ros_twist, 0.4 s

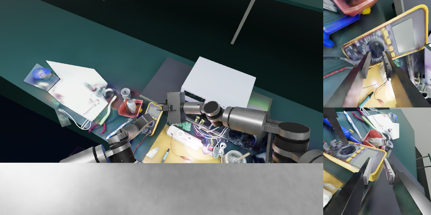R 465 12 155, 34 73 -59, 84 5 54, 20. L 396 78 101, 53 -29 -80, 45 -70 55, 20. Base. Camera 83 2 869, 47 0 -88, 0 -100 0

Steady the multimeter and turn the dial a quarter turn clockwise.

right_twist: {linear: {x: -0.002, y: 0.004, z: -0.013}, angular: {x: 0.00, y: 0.00, z: -0.02}}
right_gripper: {position: 0.010}
left_twist: {linear: {x: 0.008, y: -0.006, z: -0.010}, angular: {x: -0.02, y: 0.02, z: 0.00}}
left_gripper: {position: 0.027}
cmd_vel: {linear: {x: 0.001, y: 0.000}, angular: {z: 0.000}}
